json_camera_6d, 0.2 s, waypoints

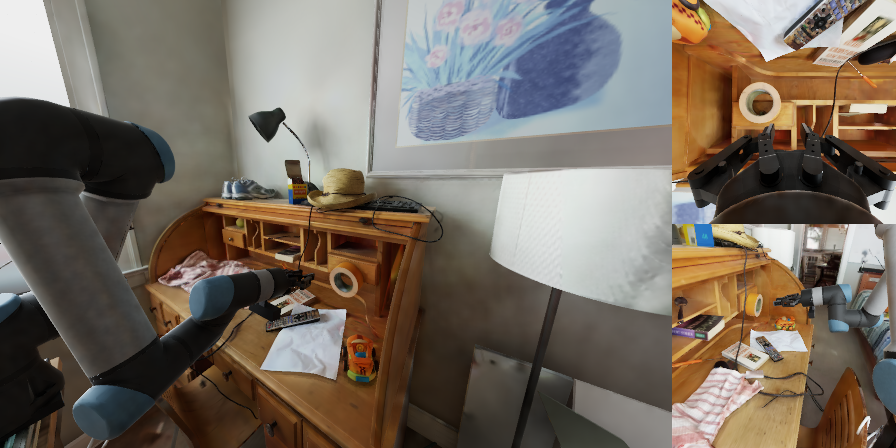R -103 165 605, 50 8 86, -86 -10 51, 42. Camera 509, 0 -98 -21
{"arm": {"position": [-0.103, 0.165, 0.605], "rotation": [-0.127, 0.992, -0.023, -0.857, -0.097, 0.506], "gripper": 0.042}}

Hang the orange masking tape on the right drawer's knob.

{"done": true}
